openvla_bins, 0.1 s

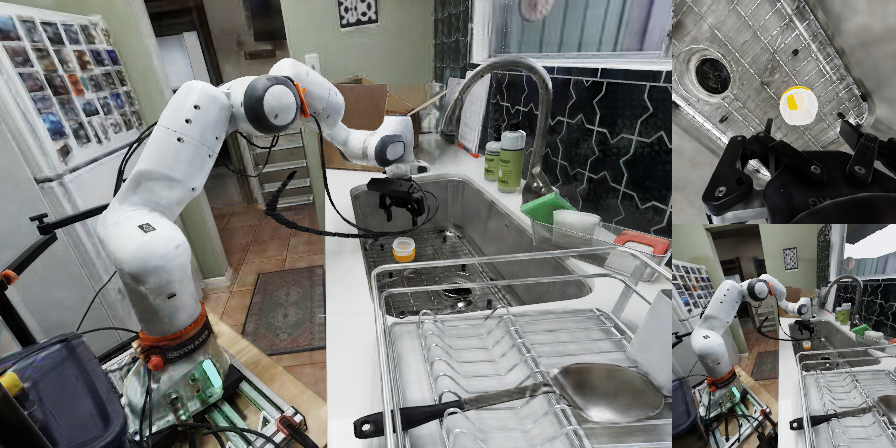R 215 0 1115, 13 89 43, -76 -19 62, 88. Camera 676, -13 -89 -44

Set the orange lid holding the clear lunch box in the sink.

128 128 128 128 128 128 255
